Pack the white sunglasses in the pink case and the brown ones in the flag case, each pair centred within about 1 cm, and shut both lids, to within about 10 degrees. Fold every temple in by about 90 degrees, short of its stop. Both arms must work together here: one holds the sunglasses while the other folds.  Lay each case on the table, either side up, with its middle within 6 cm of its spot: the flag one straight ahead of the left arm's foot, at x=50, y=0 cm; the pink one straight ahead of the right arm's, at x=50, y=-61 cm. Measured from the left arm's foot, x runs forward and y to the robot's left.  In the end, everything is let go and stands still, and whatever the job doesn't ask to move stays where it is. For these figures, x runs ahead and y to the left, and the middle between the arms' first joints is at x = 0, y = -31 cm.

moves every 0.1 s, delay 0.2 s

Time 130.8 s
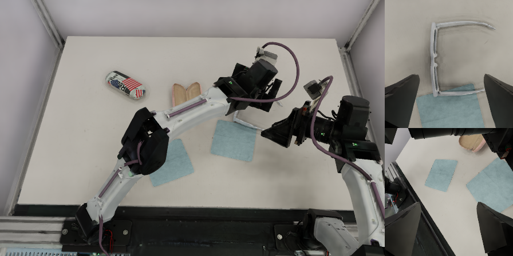C560 R546682355419527551557558559072 L545706399536564568588501453085

R499502497 L498504500
L498503501
L499500501
hold
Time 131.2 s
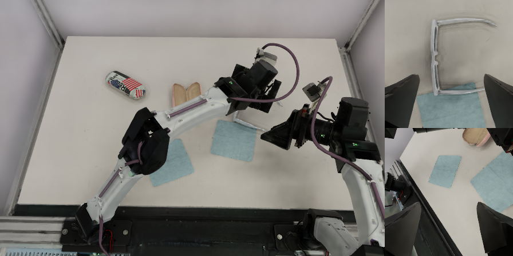C560 R546683354418528549555560558072 L545707398535565567588502453085

L500498501
hold
hold
hold
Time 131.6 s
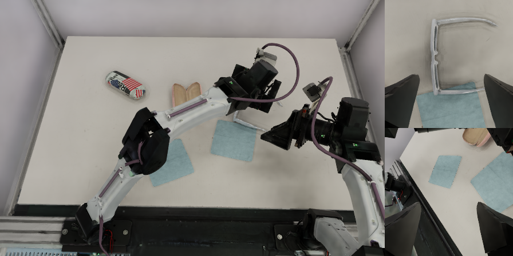C560 R546683353418528549555560558072 L545707398534566567588501453085

hold
hold
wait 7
L493511505495497502492
L486523509491495504492
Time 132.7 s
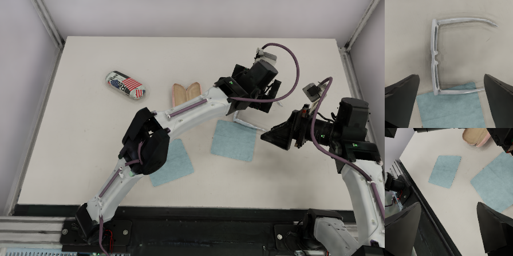C560 R546683354418528550555560558072 L545707398534566567588501453085

L480532512488492506484
L476539510486492508484
L479536504486494507484
L487530497489497505484
